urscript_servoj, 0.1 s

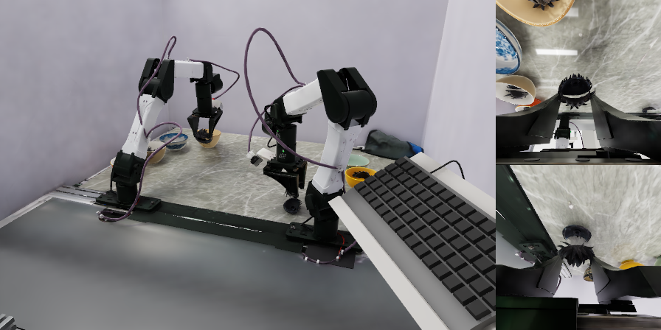R joints 47 76 48 -63 0 -38, 132 -195 78, 0 -1 -100, 100 -8 0, 61. L joints -10 126 117 -77 0 -11, 406 232 114, 7 0 -100, 3 -100 1, 62. Camera -875 -388 592, 87 30 -40, 32 -95 0
servoj([0.8118, 1.3227, 0.8307, -1.0960, -0.0018, -0.6719]) # right
rq_move(75) # right
servoj([-0.1722, 2.1978, 2.0348, -1.3367, -0.0042, -0.1910]) # left
rq_move(72) # left

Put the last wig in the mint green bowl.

servoj([0.8093, 1.3060, 0.8300, -1.0950, -0.0080, -0.6731]) # right
rq_move(96) # right
servoj([-0.0833, 2.1534, 2.0696, -1.3257, 0.0088, -0.1144]) # left
rq_move(94) # left
